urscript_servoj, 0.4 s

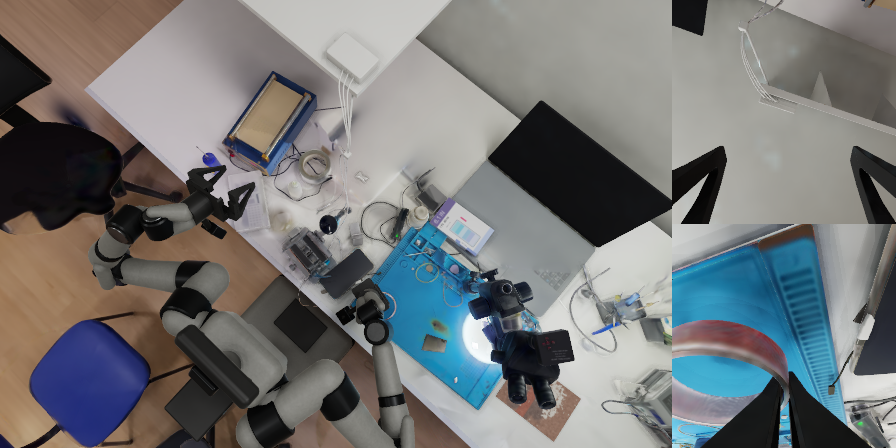R joints -3 70 -30 -147 -67 -22 -78, 339 -140 55, 29 -5 -95, 24 97 2, 5. L joints 37 65 126 -141 15 -49 -74, 280 262 479, 93 1 -37, -14 94 -32, 89. Camera 200 -108 1433, 16 14 -98, 67 -74 0
servoj([-0.0605, 1.2196, -0.5202, -2.5673, -1.1633, -0.3812, -1.3568]) # right
rq_move(240) # right
servoj([0.6490, 1.1372, 2.1975, -2.4691, 0.2615, -0.8633, -1.2949]) # left
rq_move(2) # left

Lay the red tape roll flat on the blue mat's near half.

servoj([-0.0180, 1.2027, -0.5347, -2.5273, -1.2529, -0.3760, -1.3216]) # right
rq_move(255) # right
